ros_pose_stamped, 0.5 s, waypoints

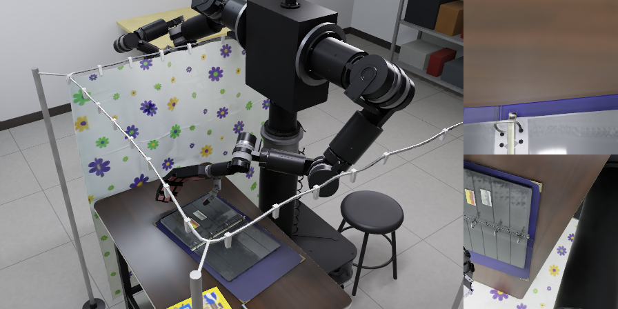R 171 -556 351, -1 -2 -100, -66 75 -1, 117, tips -37 85 167, 68 210 227, 66 238 202, 64 257 169. L 420 0 147, -35 -21 -91, -89 39 25, 117, tips -32 -93 163, 57 -218 211, 49 -244 186, 45 -261 153. Camera 1128 1295 1386, -46 -68 -56, -83 56 0
right_pose: {position: {x: 0.1714, y: -0.5564, z: 0.3507}, orientation: {x: 0.352, y: -0.936, z: 0.007, w: 0.010}}
right_gripper: {position: 0.1170}
right_thumb: {thumb_x: -0.0371, thumb_y: 0.0846, thumb_z: 0.1669}
right_index: {index_x: 0.0685, index_y: 0.2104, index_z: 0.2269}
right_middle: {middle_x: 0.0656, middle_y: 0.2383, middle_z: 0.2023}
right_ring: {ring_x: 0.0637, ring_y: 0.2568, ring_z: 0.1694}
left_pose: {position: {x: 0.4196, y: -0.0004, z: 0.1467}, orientation: {x: 0.553, y: -0.806, z: -0.013, w: 0.211}}
left_gripper: {position: 0.1171}
left_thumb: {thumb_x: -0.0317, thumb_y: -0.0930, thumb_z: 0.1625}
left_index: {index_x: 0.0572, index_y: -0.2179, index_z: 0.2112}
left_middle: {middle_x: 0.0490, middle_y: -0.2436, middle_z: 0.1858}
left_ring: {ring_x: 0.0448, ring_y: -0.2612, ring_z: 0.1534}

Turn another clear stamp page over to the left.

right_thumb: {thumb_x: -0.0373, thumb_y: 0.0845, thumb_z: 0.1669}
right_index: {index_x: 0.0679, index_y: 0.2102, index_z: 0.2268}
right_middle: {middle_x: 0.0660, middle_y: 0.2385, middle_z: 0.2024}
right_ring: {ring_x: 0.0634, ring_y: 0.2567, ring_z: 0.1694}
left_pose: {position: {x: 0.3991, y: -0.0343, z: 0.0881}, orientation: {x: 0.580, y: -0.793, z: 0.024, w: 0.184}}
left_gripper: {position: 0.1170}
left_thumb: {thumb_x: -0.0320, thumb_y: -0.0929, thumb_z: 0.1624}
left_index: {index_x: 0.0576, index_y: -0.2177, index_z: 0.2110}
left_middle: {middle_x: 0.0485, middle_y: -0.2434, middle_z: 0.1857}
left_ring: {ring_x: 0.0442, ring_y: -0.2609, ring_z: 0.1533}
